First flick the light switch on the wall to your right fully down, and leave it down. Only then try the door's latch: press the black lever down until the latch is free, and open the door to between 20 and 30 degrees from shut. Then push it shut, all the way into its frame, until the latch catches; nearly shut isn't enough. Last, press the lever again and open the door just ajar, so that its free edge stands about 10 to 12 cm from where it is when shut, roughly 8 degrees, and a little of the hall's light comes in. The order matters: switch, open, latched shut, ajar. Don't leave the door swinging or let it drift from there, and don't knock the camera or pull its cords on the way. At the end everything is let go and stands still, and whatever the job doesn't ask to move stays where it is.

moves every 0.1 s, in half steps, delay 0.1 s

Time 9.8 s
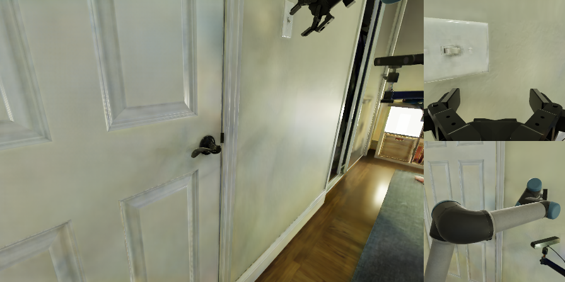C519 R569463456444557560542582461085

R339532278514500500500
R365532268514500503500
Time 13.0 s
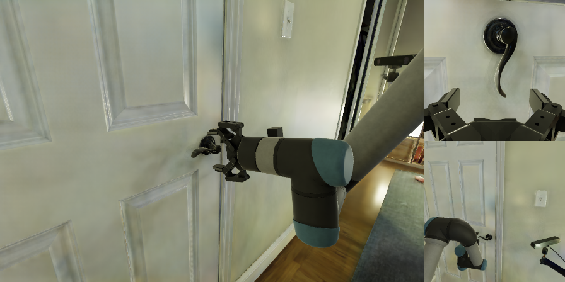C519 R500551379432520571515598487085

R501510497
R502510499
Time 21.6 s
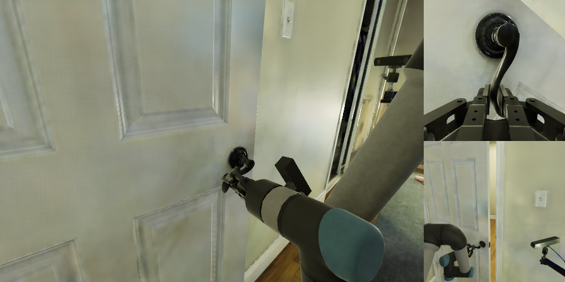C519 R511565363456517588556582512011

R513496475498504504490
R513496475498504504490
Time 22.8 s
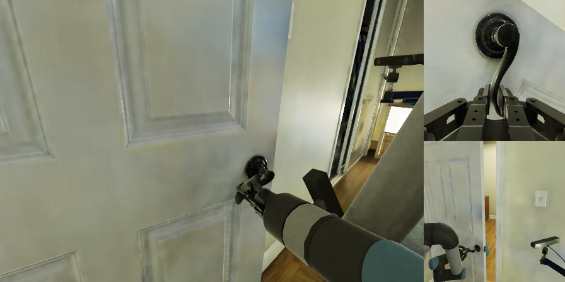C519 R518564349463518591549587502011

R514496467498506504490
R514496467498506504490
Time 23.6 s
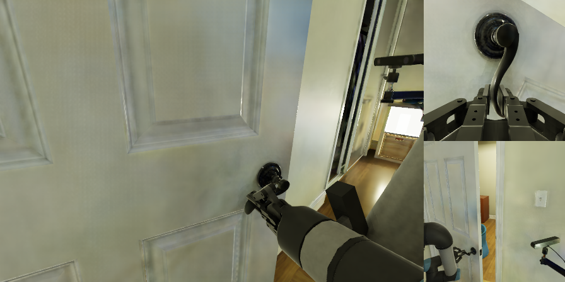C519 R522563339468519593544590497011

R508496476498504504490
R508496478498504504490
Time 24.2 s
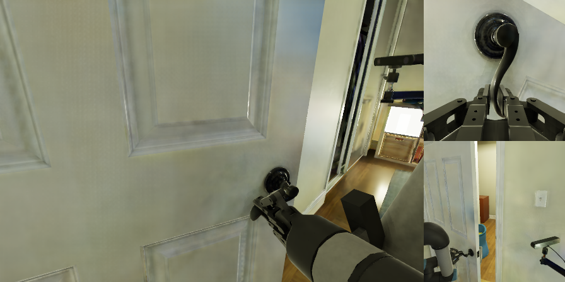C519 R524562334470519593540591494011

R503480486490502525490
R503480486490502525490
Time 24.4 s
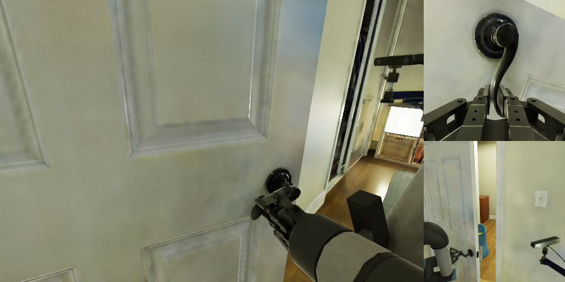C519 R524560333469520593533594491011

R503476491487502532490
R503472493485500536490
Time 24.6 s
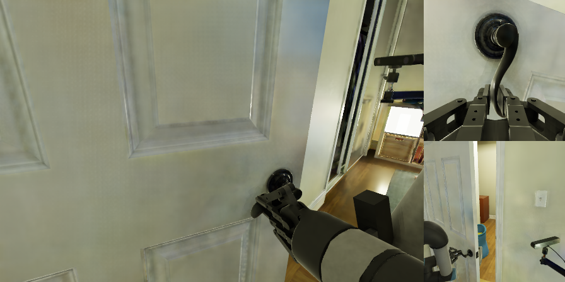C519 R524559332468520592524596487011

R502480499490500525490
R502490499495500510490
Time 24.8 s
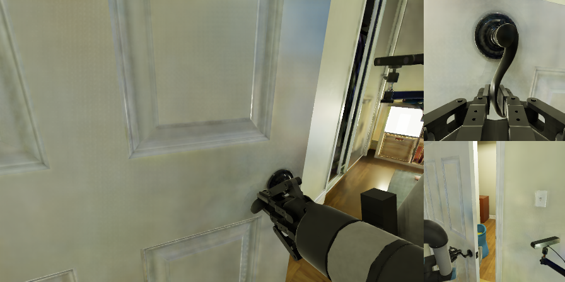C519 R524557332466521592514598483011

R502496499
R502496499
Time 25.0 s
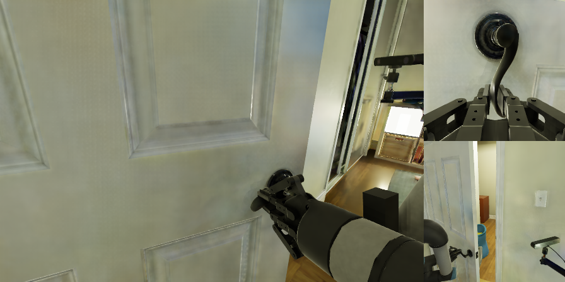C519 R524557332466521591514597483011

hold
hold
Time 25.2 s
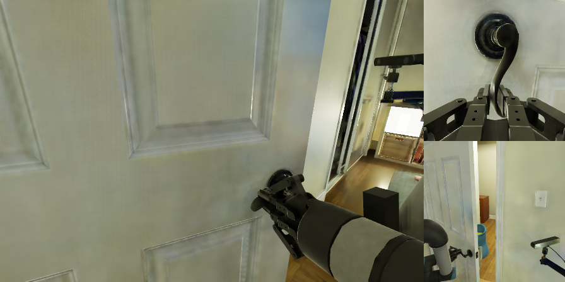C519 R524556332465521591514597483011

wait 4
R495500510500498500490
R492500522500496500490
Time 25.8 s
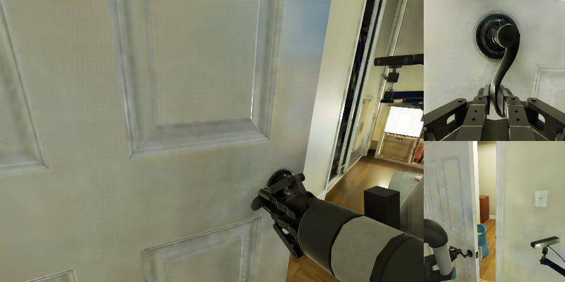C519 R524556332465521591514597483011

R489500531501494502490
R487500532501494502490
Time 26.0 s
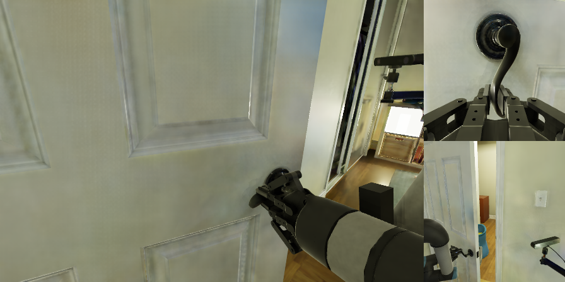C519 R523556335464521591514598483011

R487502532500494500490
R490502528
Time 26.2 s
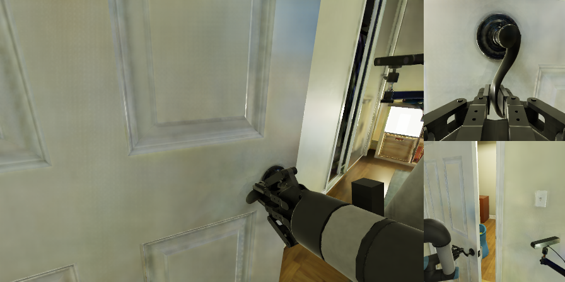C519 R522556338462521590514598483011

R488502526500494500490
R487502528
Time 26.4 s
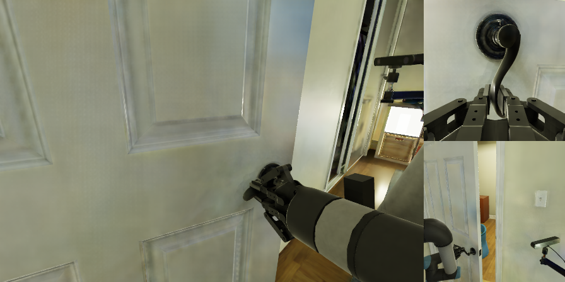C519 R521556340461521590514598483011

R484502531500494500490
R484504531500494500490
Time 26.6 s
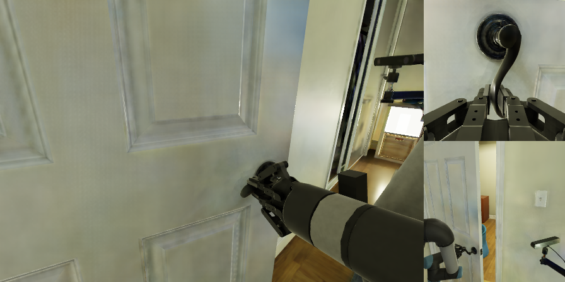C519 R520556343459521589514598484011

R484504531500492500490
R487502528
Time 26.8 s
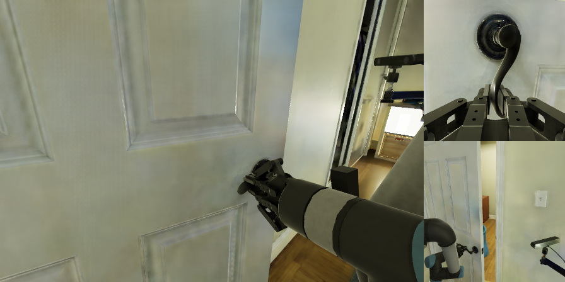C519 R519556345457521588515598484011

R486502526500496500490
R484504527502494499490
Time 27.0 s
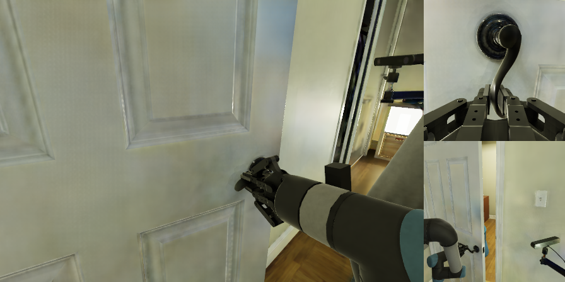C519 R518556348456521588515598484011

R483506530502494499490
R483504530500494500490
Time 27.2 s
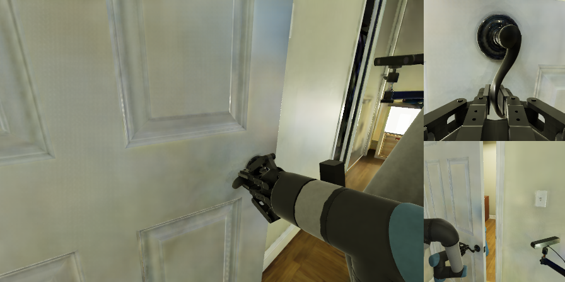C519 R517556351454520587515598485011

R483504530500494500490
R484504527499494498490
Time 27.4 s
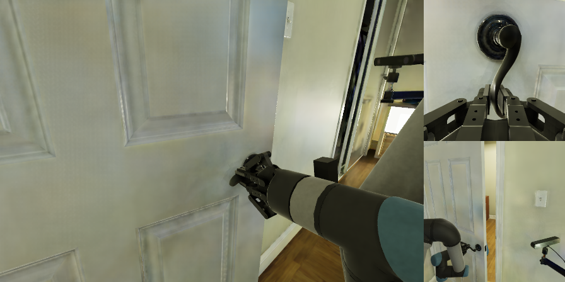C519 R515556353453520586515598485011

R484504527500494500490
R484502527500494500490
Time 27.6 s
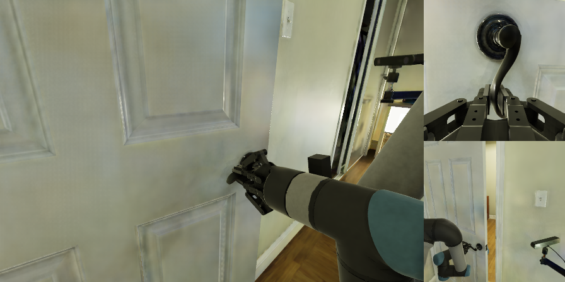C519 R514556355452521585516598485011

R481502529
R481504529499494498490
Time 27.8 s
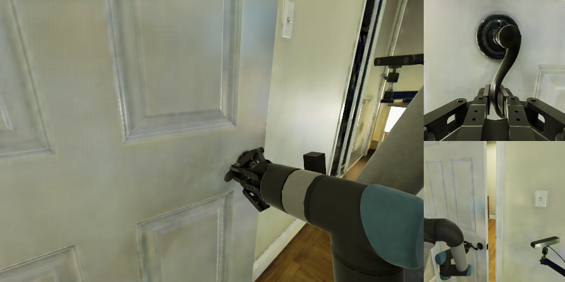C519 R513556358450520584516598486011

R481504529
R483504525500494500490
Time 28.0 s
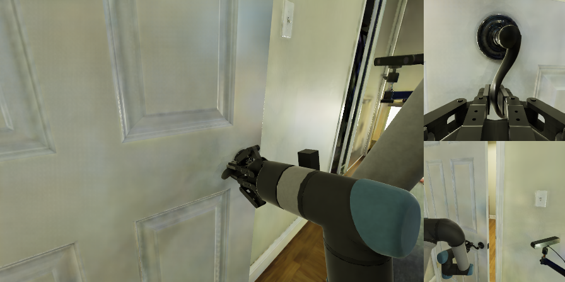C519 R511556361449521583517598485011

R483502525500494500490
R483504525500492500490
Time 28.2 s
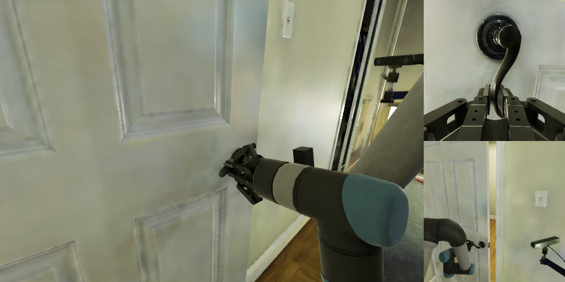C519 R510556363448521583516598486011

R480504527500494500490
R480504527500494500490
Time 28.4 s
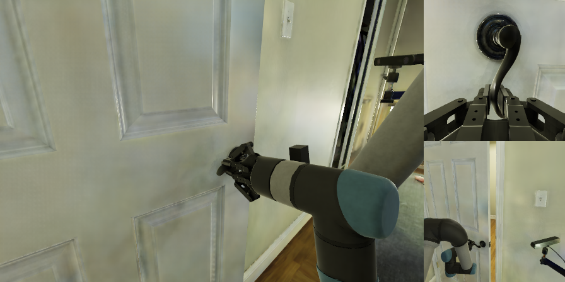C519 R508556366446521581517598486011

R480504527
R482504524500494500490
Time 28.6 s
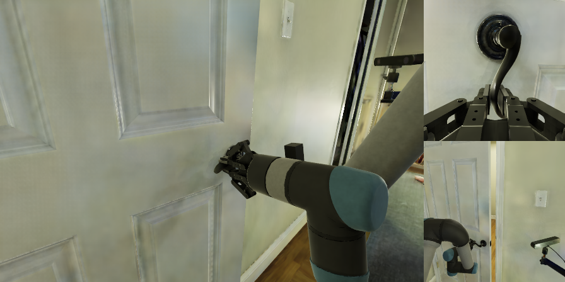C519 R507556368445521581517598486011

R480504525502494499490
R480504525502492499490
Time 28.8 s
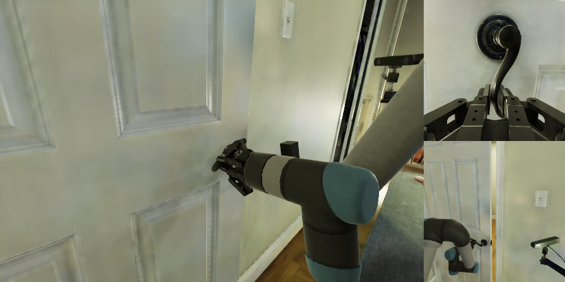C519 R505556370443521580517598487011

R477504527500494500490
R478504526500494500490
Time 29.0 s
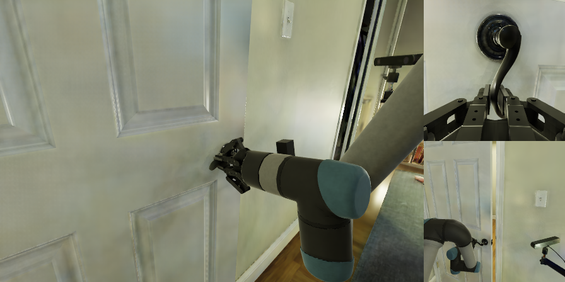C519 R504556373442521579518598487011

R477504527500494500490
R479504523500494500490
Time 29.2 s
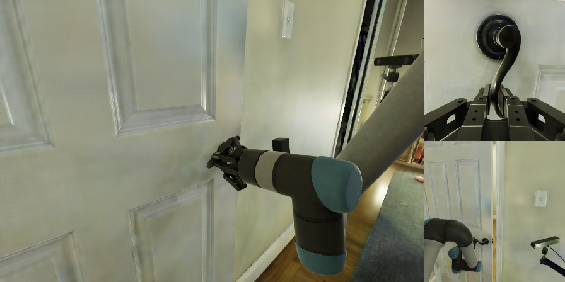C519 R502556375441521578518598488011

R479504523500494500490
R481504522
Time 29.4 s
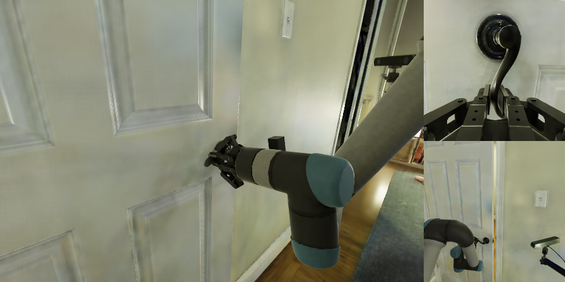C519 R501556377440520577518598488011

R479504523500494500490
R480504520
